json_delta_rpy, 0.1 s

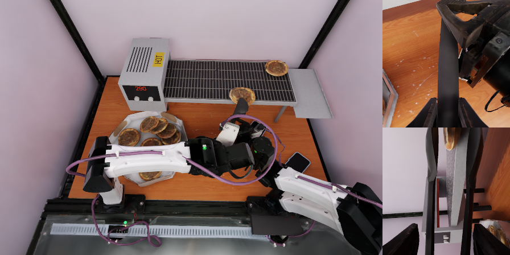R 275 -138 204, 92 38 -6, -7 1 -100, 46. L 163 -95 233, 69 -27 -68, -37 -93 -1, 18. Camera -147 1 851, 52 2 -85, 2 -100 -2

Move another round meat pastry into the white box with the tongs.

{"right": {"position": {"x": 0.0, "y": -0.5, "z": -0.2}, "rotation": {"roll": 0.1, "pitch": 0.1, "yaw": 0.1}, "grip": 0.50}, "left": {"grip": 0.14}}
